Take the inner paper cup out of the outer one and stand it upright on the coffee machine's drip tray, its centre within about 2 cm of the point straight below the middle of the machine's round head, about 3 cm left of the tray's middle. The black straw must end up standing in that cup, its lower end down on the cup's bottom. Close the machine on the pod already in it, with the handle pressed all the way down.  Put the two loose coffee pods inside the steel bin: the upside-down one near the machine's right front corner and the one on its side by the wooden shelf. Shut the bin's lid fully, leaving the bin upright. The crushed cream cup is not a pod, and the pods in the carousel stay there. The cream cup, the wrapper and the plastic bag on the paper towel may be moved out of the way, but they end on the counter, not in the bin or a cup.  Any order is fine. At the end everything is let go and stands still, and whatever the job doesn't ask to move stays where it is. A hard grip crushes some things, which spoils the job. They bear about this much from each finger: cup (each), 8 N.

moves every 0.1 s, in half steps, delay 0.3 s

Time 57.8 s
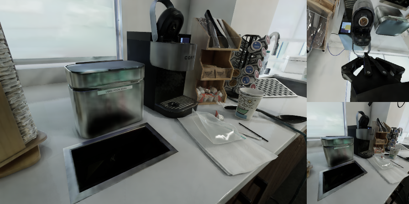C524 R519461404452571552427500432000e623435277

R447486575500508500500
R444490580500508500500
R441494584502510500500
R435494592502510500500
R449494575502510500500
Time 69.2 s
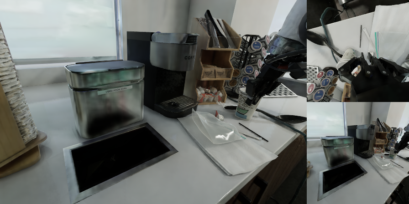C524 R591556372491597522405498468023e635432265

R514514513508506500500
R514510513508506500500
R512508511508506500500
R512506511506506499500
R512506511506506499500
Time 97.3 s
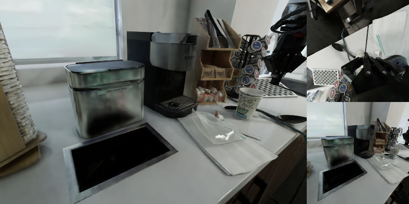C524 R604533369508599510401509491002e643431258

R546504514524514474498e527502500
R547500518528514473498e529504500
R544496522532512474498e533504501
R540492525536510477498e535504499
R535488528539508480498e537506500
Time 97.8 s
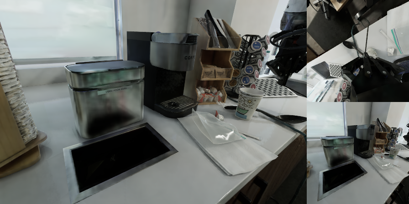C524 R615534374528594520404529501002e645432259

R528484531543506483498e539506500
R520480533546504485498e541506501
R511478535550500488498e542508503
R500478537551498492498e542508505
R490478537550494496498e541508507
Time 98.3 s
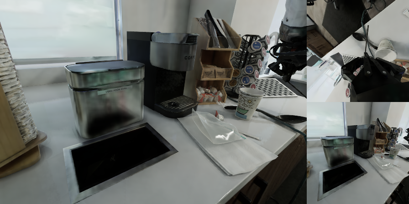C524 R624531383548577543412545517002e649432261

R480478535551490501498e541508507
R472476533550486505498e543510509
R463478529547482508498e543510509
R454480525545480512498e543510511
R446482521542478515498e542510513
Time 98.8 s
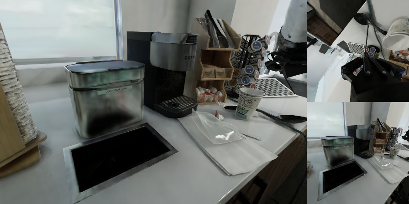C524 R624525393550556566414543528002e652433264

R439486516539476517498e540510513
R436488511535474518498e538510514
R435490507531474519498e538512514
R436492501526474520498e536512512
R439494497524474520498e536512512
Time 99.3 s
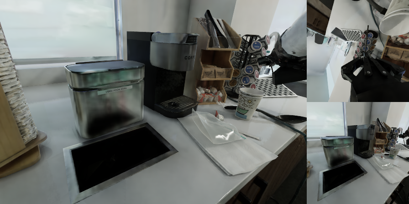C524 R616520400538536585409531527002e655434267

R444498492521476519498e534510511
R449502489515478517498e532510511
R456502486511482517498e531510509
R464504486507484514498e529510506
R474504486504488511498e527508506
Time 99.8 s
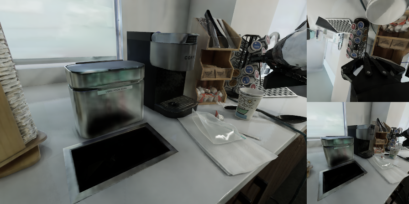C524 R606518402521523595403519517002e657434269

R483508486500492508498e526508503
R488508487499494506498
R490508488499496506498
R492508488499496504498
R492508488497496503498
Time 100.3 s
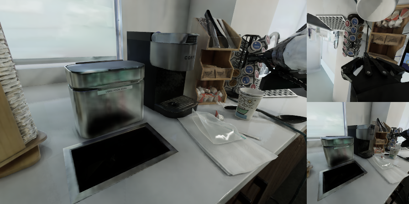C524 R602517402515520597402514513002e658435270

R494508489
R498504491
R499502496
R500498498
R502498500
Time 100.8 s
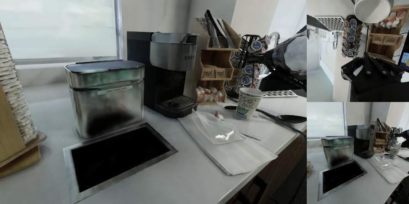C524 R601518401513521597401512511002e660435270

hold
hold
hold
R502518500
R503534497
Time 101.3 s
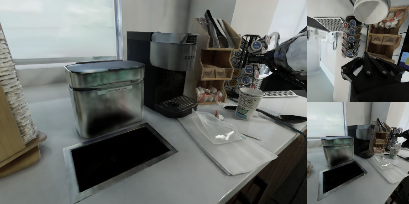C524 R601518400513521597401512511002e661436270

R504562493
R503584488
R502578492
R501582494
R501582496506502501498
R503578497505502503498
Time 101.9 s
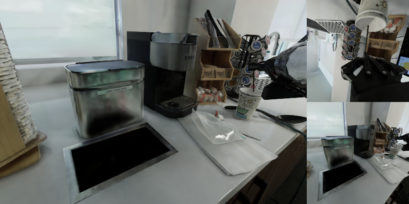C524 R602528398512523597401514509002e657435272

R502574498506502501498
R502550502
R501530506
R502514511
R502504511
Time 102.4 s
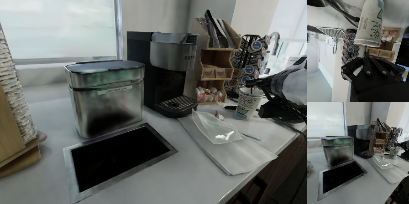C524 R602541395512522597401513509002e645434276

R501498513503502505498
R501498513503502505498
R500498510503502503516
R500500508502502500516
R499502504500500500513
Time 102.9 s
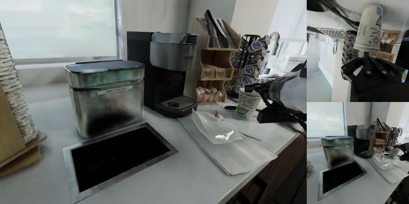C524 R602542395513521597401513510002e638433277

hold
hold
hold
hold
hold
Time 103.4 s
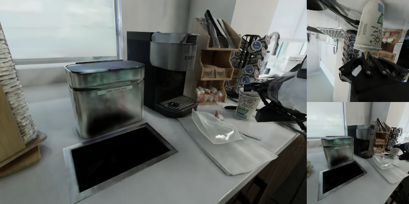C524 R602542397513520597401513511018e637433277

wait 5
R500496492
R499490484
R503482468498502502500
R512476453495502503500
R537480461490504508500
R561484472485506511500
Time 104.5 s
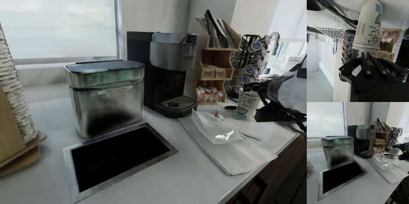C524 R600542396512521597401511509018e640434277

R559488482486506509500
R553494489486504509500
R544498493486500507500
R540504496486500507500
R537506498489500506500
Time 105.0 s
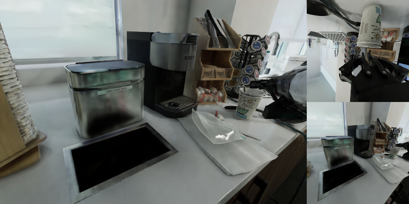C524 R606540393512528595401505511018e653434274

R529502498491500502500
R522504501494500501500
R520508500494498501500
R522512503494498501500
R523514505494500501500
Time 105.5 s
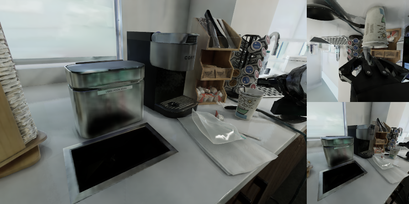C524 R611540393511534593401500511018e661436271

R522510505
R517504506
R511502504
R509500504
R509500504
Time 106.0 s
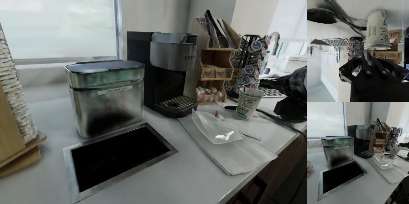C524 R613542393510537593401500511018e662436271

R510502502
R508500502
R506500501
hold
hold
hold
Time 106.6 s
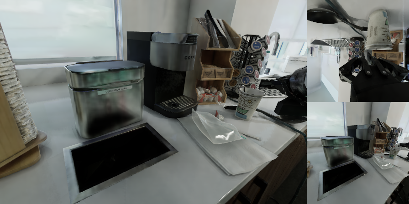C524 R614543393510537592401500511018e662436271

hold
hold
hold
R498506500
R498512500
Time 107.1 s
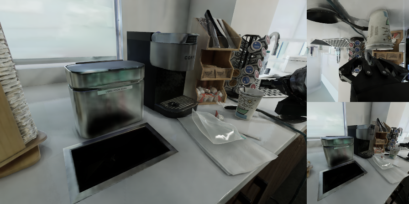C524 R614542393510537592401500511018e663436271

R498516500
R494520499
R490526498
R488526499
R488522499
R490518500
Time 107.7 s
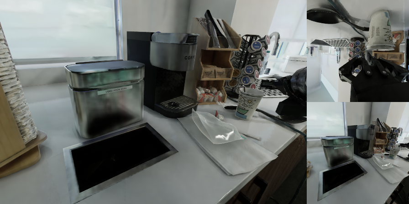C524 R615544393510538592401501511018e663436272

R491512502
R493510503
R493508503
R493508503
R493506503
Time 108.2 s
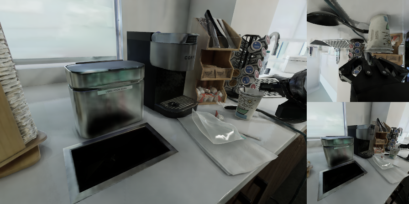C524 R614545393510538592401502510018e661436273

R495504505
R499500506
R503496505
R503496503
R504496501
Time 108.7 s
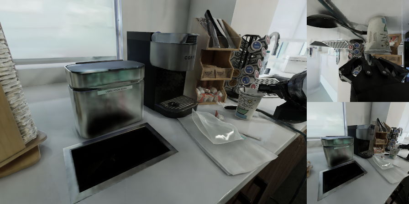C524 R613547393510538592401500511018e658436274

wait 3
R503498497
R505496497
R505496497
R505496497
R505498497
R505498497
R505498497
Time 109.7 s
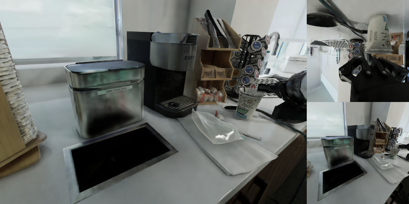C524 R613546394510537592401500511018e657435274

R503500495
R501500494
R499502494
R499502496
hold
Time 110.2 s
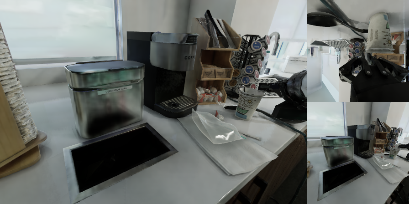C524 R614546394511537592401499512018e658436274

hold
hold
hold
R498500500
R498502500
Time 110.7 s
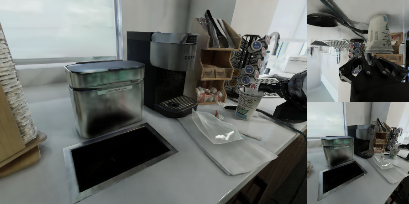C524 R614546393510537592401500511018e659436274

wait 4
R500502502498500500485
R500502502498500500485
R500502502498500500489
hold
hold
hold
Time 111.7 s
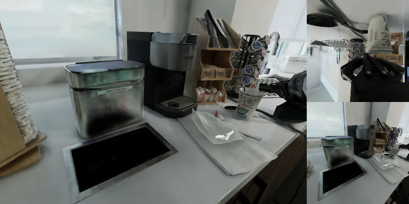C524 R614546393510537592401500511003e659436274

hold
hold
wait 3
R502502502
R502506502
R500508500
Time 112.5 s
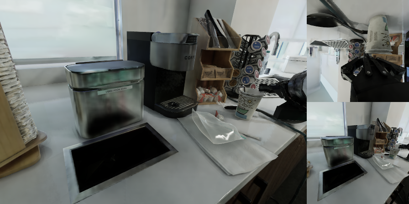C524 R613546393510538592401500511004e659436274

R500510500
R498508500
R498506502
R498504502
R496504501
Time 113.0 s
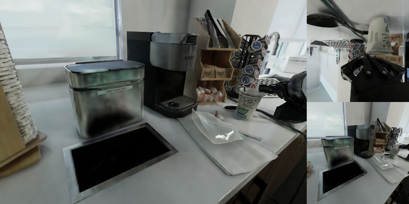C524 R614547393511538592401502511004e657435274

R496504501
R496504501
R496502501
R496502499
R498502498
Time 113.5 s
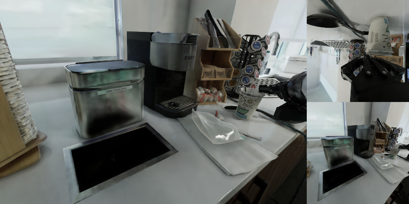C524 R614547393511538592401501511004e657435274

hold
hold
hold
hold
hold
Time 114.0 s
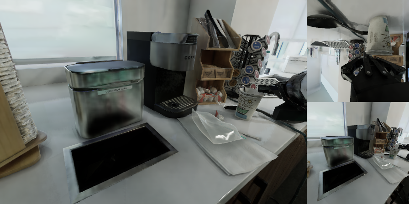C524 R614548394510538592401500511004e657435275

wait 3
R498504498
R498506498
R500506498
R500506498
R500506498
R501504496
R501504496
R501504496
R501504496
R501504496
R501504496
R501504496
R501504496
R501504496
R501504496
R501496496
R501488496
R501462496
R501438496
R503404497
R506376501
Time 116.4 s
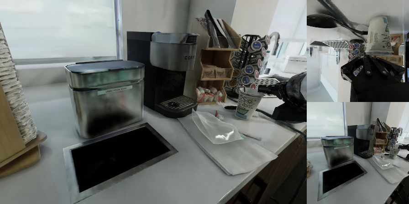C524 R613548394510537592401500511004e658435274

R510358502
R512350501
R514346501
R512344501
R512376503
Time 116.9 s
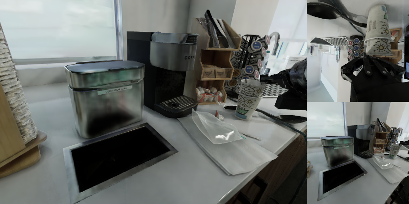C524 R612534393511538592401501512004e666437266

R512410503
R512442503
R512458503
R510464502
R509468504
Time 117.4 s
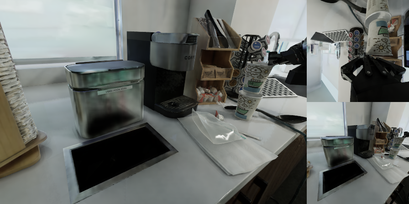C524 R612519393510538592401500511004e676441257

R507476504
R505486503
R502496500
hold
R498504500
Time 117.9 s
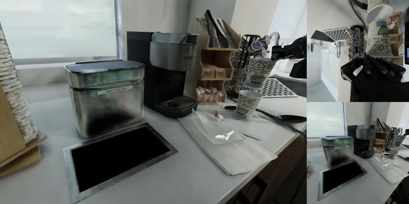C524 R614514393510538592401500511004e678442255

R498504500
R498504500
R498504500
R498504500
R498504500
R498504500
R498504500
R498504502
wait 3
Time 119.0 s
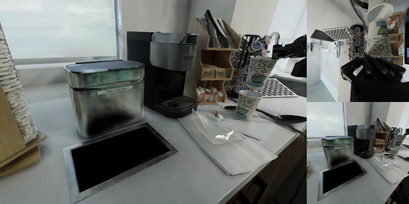C524 R614514393510538592401501511004e678443254

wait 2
R482498500
R465498501
R438498501
R421498504
R433498508
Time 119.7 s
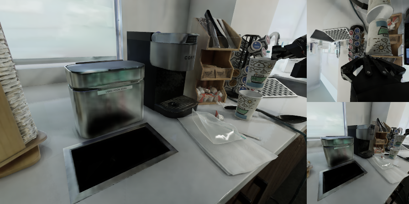C524 R612515393509539592400501510004e677442256

R428504509504504499497
R426510513504506499497
R438508511504506501497
R434516512504506501514
R430524514504506499500
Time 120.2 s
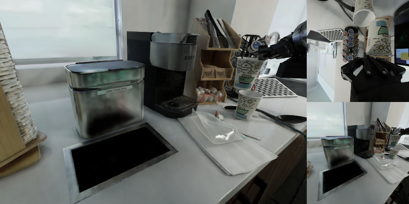C524 R598516391508539592400500508003e670439262

R442522514504506499496
R436528513506506499489
R430534514506506499487
R440530514506506499494
R434532514506506499500
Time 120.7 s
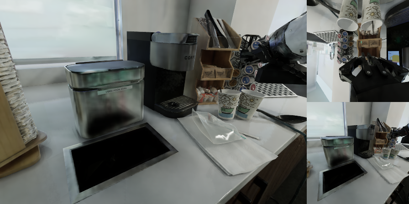C524 R583521391507540591400500508006e657435269

R429534516506506499500
R439528516506506499500
R434532514506506499497
R427534515504506501514
R438528513504504501500
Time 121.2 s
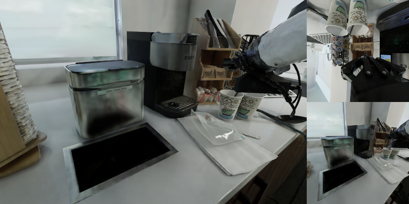C524 R571527391508539592400501508003e642433273

R437526515
R442524514504502501490
R448520513503502503487
R458514514503502503490
R465512513
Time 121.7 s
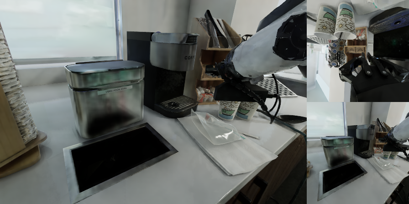C524 R560533391509538592400501510014e626434274

R471510512
R475508511
R478506509
R480504508
R480504508
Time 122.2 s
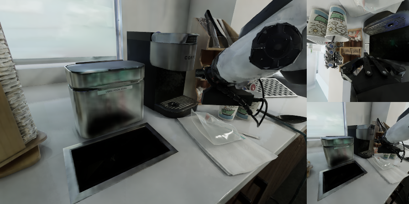C524 R553535391510538592400501510004e617435275

R480504508
R484504507
R490504508
R494502507
R498500508
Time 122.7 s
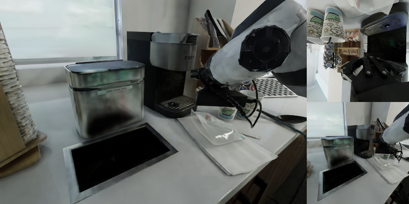C524 R549536391510538592400501510004e613436275

R501500506
R501500506
R501500504
R501500504
R501500504
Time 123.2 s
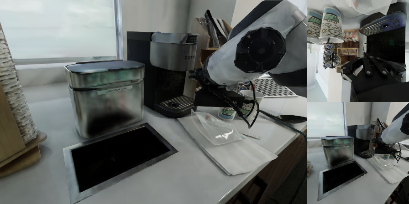C524 R548536391510537592401501510004e612437275

R501500504
R503500503
hold
hold
hold
hold
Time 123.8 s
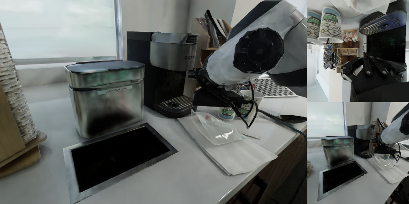C524 R548536392510537592401500511004e612437275

hold
Re500500500
R500500500499500496497e500500500
R502500500500500492497e500500500
R502498500499498487497e498500500
R504498501498496481500e498500500
R506496501497496475500e496500499
R508496502497496469500e496502499
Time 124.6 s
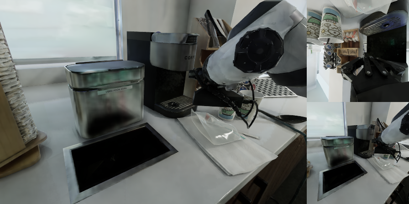C524 R548537392510537592401501510001e612437275

R508496502495496464514e494502499
R510494502496496460500e492502498
R513492505497494456500e490502498
R514492503496494452491e490504500
R516492503495494448489e490504500
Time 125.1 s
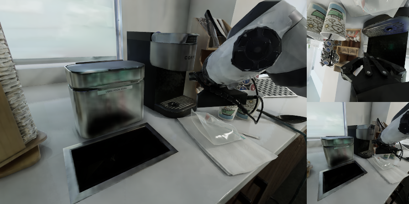C524 R549537392512539591402516506013e611437275

R516492501493494445492e488504499
R516492501492494441500e488504499
R518494500491492439500e488504499
R518494500489492438500e488504499
R521496498487492436497e488504499
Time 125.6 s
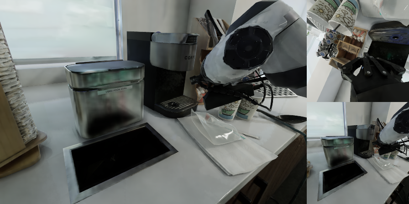C524 R552537393518539590410543500004e610437275

R521494498486492434514e488504499
R521496496484490433500e488504499
R521496496482490433500e488504499
R524496495478490430491e488504499
R524496493476490429486e486506499
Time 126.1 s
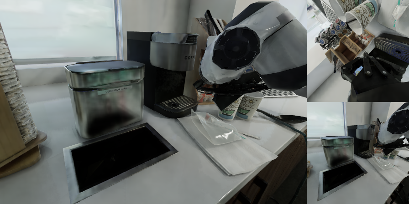C524 R555538393526539588435575487016e608438275

R524496491474490429490e486506499
R524498491474490429500e486506499
R523498487472490431500e486506499
R521500486470490430500e485506501
R523500487468490432500e485506501
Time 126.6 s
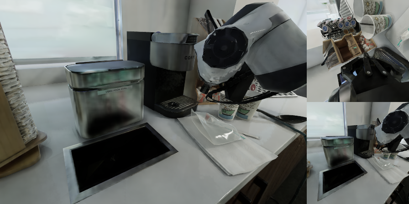C524 R559538392534540585467590471004e607439275

R523500487468490432497e485506501
R526500485465490433497e485506501
R524500483465490435497e488506499
R524500483464490437500e488506499
R523500480462490439500e488506499
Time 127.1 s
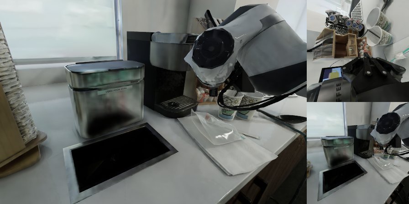C524 R562540390543541580506588452001e605440275

R523500480462490441500e488506499
R523500480461490443500e490506500
R521500480462490447500e490506500
R521500478464492449500e490506500
R519500478463492451500e490506500
